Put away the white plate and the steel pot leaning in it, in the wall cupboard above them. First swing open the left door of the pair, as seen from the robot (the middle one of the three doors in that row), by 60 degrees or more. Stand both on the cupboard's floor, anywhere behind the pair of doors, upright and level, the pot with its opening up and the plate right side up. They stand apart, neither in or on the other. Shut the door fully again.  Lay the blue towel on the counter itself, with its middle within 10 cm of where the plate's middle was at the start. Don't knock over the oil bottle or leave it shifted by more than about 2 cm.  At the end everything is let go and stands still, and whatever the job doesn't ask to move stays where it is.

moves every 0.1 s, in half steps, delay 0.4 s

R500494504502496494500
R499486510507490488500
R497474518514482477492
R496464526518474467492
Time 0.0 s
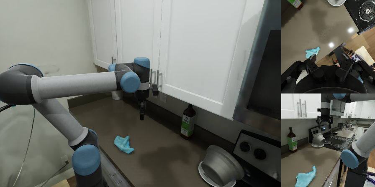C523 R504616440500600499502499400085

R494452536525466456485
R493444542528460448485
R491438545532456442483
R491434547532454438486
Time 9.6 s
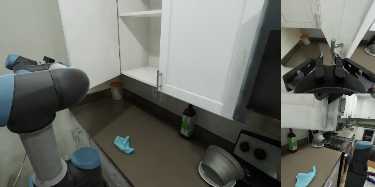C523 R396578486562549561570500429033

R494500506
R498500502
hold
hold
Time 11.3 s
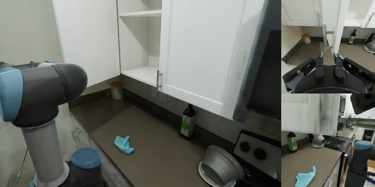C523 R385585472562548562571500429029

R704588476534540506500
R703582488534542506500
R701576493534544506500
R685568494532542506500
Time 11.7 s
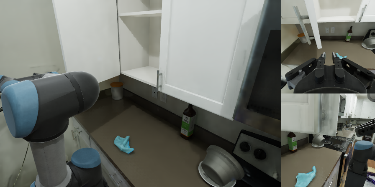C523 R400597460565546561566506425024

R671562493530538506500
R657556492526534504500
R645550494524532504500
R635546493524530504500
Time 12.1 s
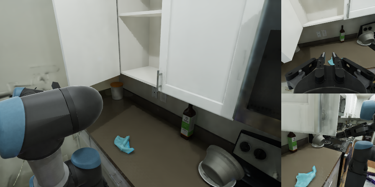C523 R424607460574540555552519417024

R629544493522528503500
R625544494522528503500
R623544494520528503500
R625546494520528503500
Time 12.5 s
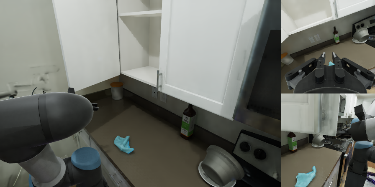C523 R443613460580535548539529413024

R627548494522528503500
R635550495522530503500
R643554494524532504500
R659560493528536504500
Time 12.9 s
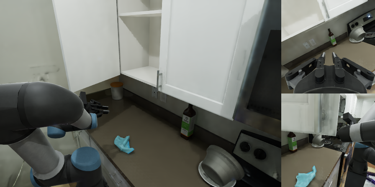C523 R457619460585533541528538412024

R671566491530538504500
R687574488534542504500
R697582487536546504500
R704592484540550505500
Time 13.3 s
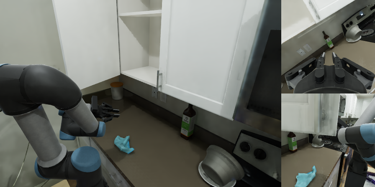C523 R474625460589531533516547413024

R706600480542554505500
R704608476544558505500
R702614471546560507500
R695618469548562507500
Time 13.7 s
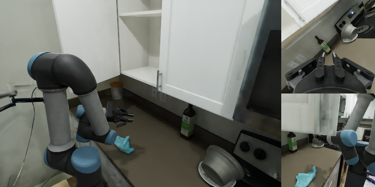C523 R496634460593529521500559419024

R689622469550564507500
R685622466552564507500
R681622466552566507500
R679624466552566507500
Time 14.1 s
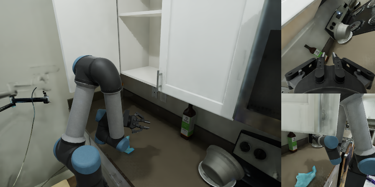C523 R521647458595530503480572434024

R679624466550566507500
R679624466550566507500
R679624466549566509500
R669622465549564509500
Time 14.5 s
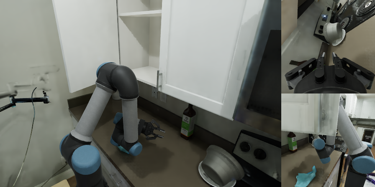C523 R543661454593534484462583459024

R659620465547562509500
R635608463544558507500
R613600461540554507500
R585584464536546506500
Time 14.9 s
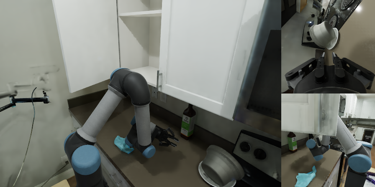C523 R564676451585543468452587488024

R564572466532540504500
R546556471526532504500
R534546474520526503500
R521530481514518503500
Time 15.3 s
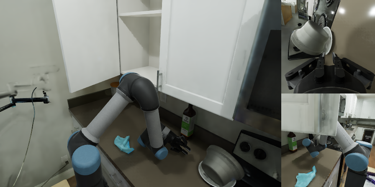C523 R580689447574552458450585516024

R513520487508512503500
R507512490504506502500
R502506494
R502504496
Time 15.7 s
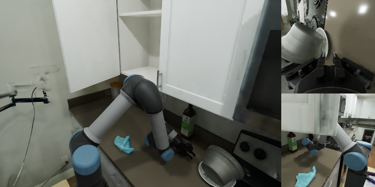C523 R586696444568557454452582531024

R500502496
hold
hold
hold
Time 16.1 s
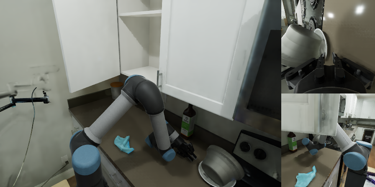C523 R586697444566559454452581533024

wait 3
R513510489
R528520478
R540528465
R551532457
R551526459
R551520461
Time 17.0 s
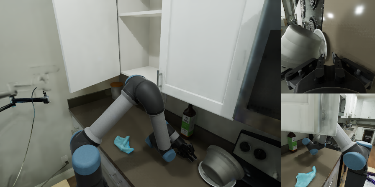C523 R587698442566559453452581534024

R546512467
R544508471
R532504478
R523502486
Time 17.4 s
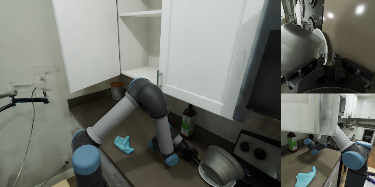C523 R593701438566559453451581534024

R513500493500502498476
R508500497500502498476
R504500500500502498476
hold
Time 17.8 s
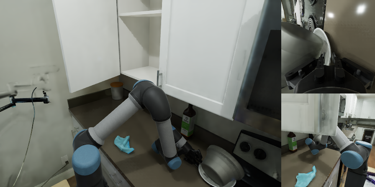C523 R597702434566559453451581534024

R502500500500500500484
R502500500500500500491
R500500502500500500491
R500500500500500500491
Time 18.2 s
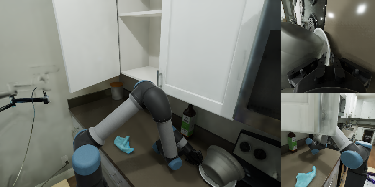C523 R598702434566559453452581534009

hold
hold
hold
hold
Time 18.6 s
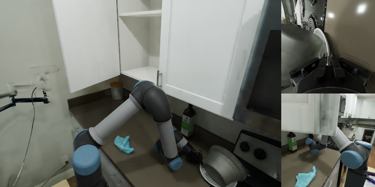C523 R598702434566559453453581534009

R482500507500494500491
R463500512500490500491
R443500512500482500491
R429500511500476500491
R422498505500468500491
R420496499500464500491
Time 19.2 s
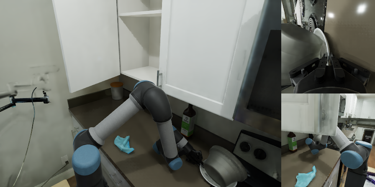C523 R597702434566558453452581534009

R418494491500460500491
R421494483500458500491
R424494475500456500491
R428494469500456500491
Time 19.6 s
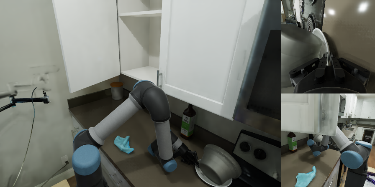C523 R589703435571559461449581529009

R434496466500456500491
R440496464500458500491
R448498466500462500491
R456498467500466500491
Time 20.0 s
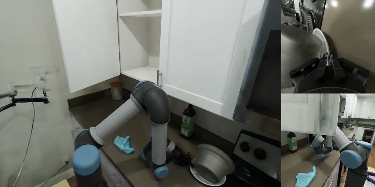C523 R579702432576559474444581519009

R464498472500472500491
R470498474500476500492
R477498482500484500492
R485498489500490500492
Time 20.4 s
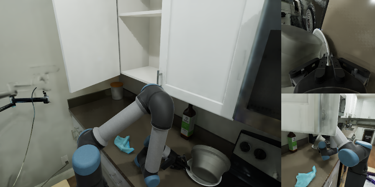C523 R573702428580559487442581510009

R490500493500494500514
R494500496500498500512
R498500498498500500512
R498500498498500500512
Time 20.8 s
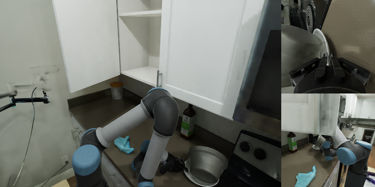C523 R569702425581559495441581505009

R498500498500500500509
hold
hold
hold
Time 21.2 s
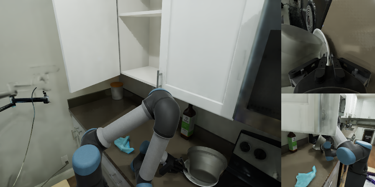C523 R569702425581559495441581504021

hold
hold
hold
hold
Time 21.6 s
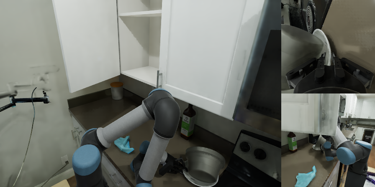C523 R569702425581559495441581504021

hold
R486496501
R472492502
R454476505
R437462506
R435450506
R435444506
R446448504
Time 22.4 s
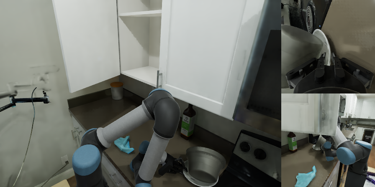C523 R567702425580559495441581504021

R454452505
R470466504
R482476503
R490484503
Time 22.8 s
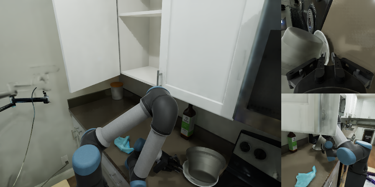C523 R559696425580559495441580504021

R496490504
R498492502
R500494502
R500494502
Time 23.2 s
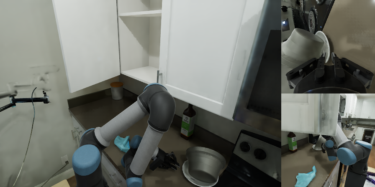C523 R555693425580560495441580504021

R500496502
hold
hold
hold
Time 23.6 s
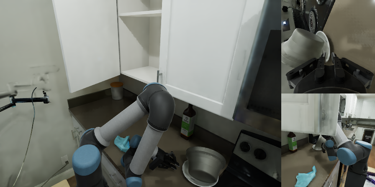C523 R555692426580559495441581504021

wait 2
R500498504494494502500
R499496508490486503500
R497492518481474509500
R494488526473462514500
R492484534463448520507
R491482540454436523507
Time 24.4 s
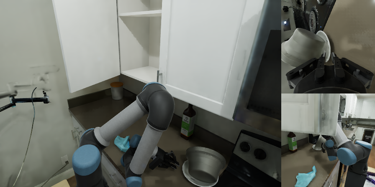C523 R555692426581559496441581503021

R489478545448426527510
R489478549444418528510
R487476549442414530509
R487476549440412530506
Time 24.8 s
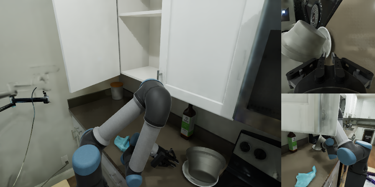C523 R554690430577564502438576482021

R485476549440412530507
R485474551440412530506
R484472553440412532508
R484472553440412532507
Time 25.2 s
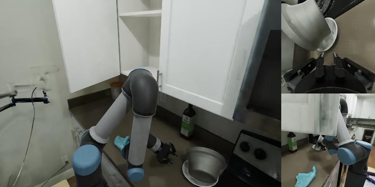C523 R553687435567574510442560445030

R490472553440412532508
R497472552440410532507
R513478549440410530500
R529484544440410530500
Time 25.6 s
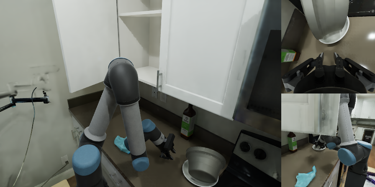C523 R551685442552585511462535415036

R543490539438410530500
R554494536438412530500
R558498534438412532500
R560500532440414532500
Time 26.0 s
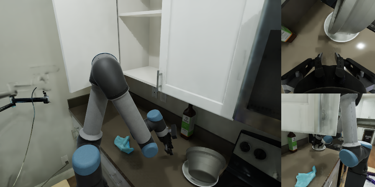C523 R552682448537593505494508401043

R558502530442418530500
R558502528446422528500
R555504524450428527500
R555504518454434525500
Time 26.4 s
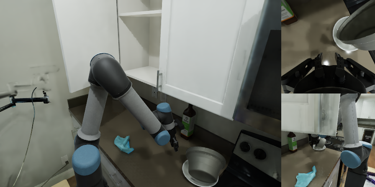C523 R558681452526596492530484406043

R554504508458440523500
R554504496463446520500
R551504487469454518500
R549504481473460514500
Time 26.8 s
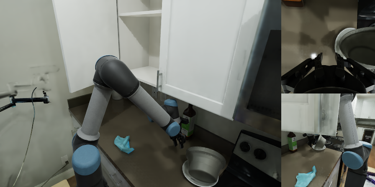C523 R565681455520595478560470426043

R541504481477470512500
R535504482481476511500
R525504486487484507500
R517504491492490505500
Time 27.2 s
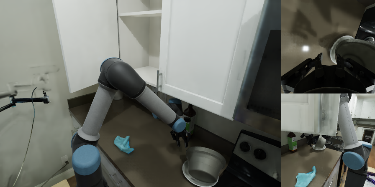C523 R572681454519593468577466446043

R509504493496494504500
R504504494
R502504496
R502506496
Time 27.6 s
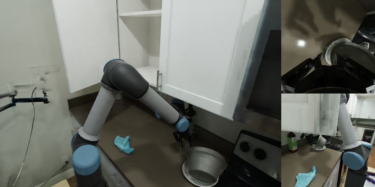C523 R575681453519591463582465455043

R502504496
R502504498
hold
hold
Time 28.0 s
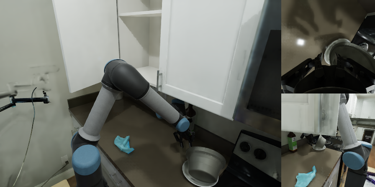C523 R576681453519591463583465457043

hold
hold
hold
R499508490
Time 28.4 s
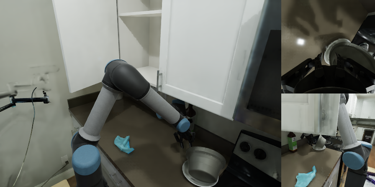C523 R576681452518591463584466457043

R497518478
R496526466500502500500
R495534458
R493538453498504500500
R491540453
R493538455
R493536459
R494526470
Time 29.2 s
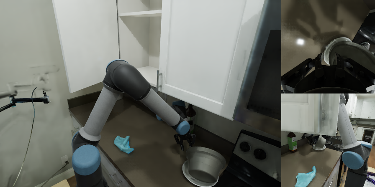C523 R576684448518591462583466456043

R495518480
R497510488500500502460
R496506494500500502460
R498504498500500502460
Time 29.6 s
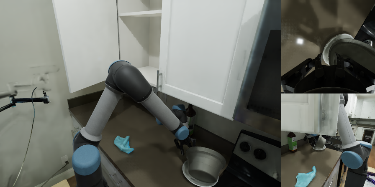C523 R575689443518591462583465456043

hold
R498500502500500500466
R498500502500500500481
R498498502500500500493
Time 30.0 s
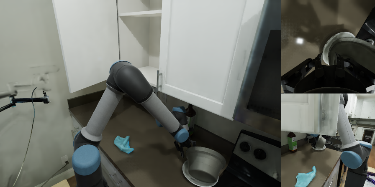C523 R575690441517591462583466456034

R498498502500500500492
R498498502500500500492
R498498504
R498498504
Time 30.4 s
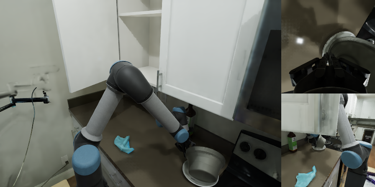C523 R575690441517591461583466456008

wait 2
R494480500
R490462495
R469446480
R452434465
R439436454
R433442447
R439452452
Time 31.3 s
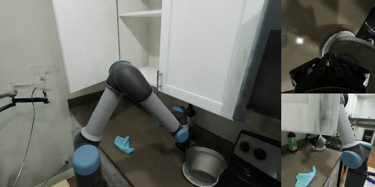C523 R574688441517591461583466456007

R447462458
R464472472
R479480483
R491484491
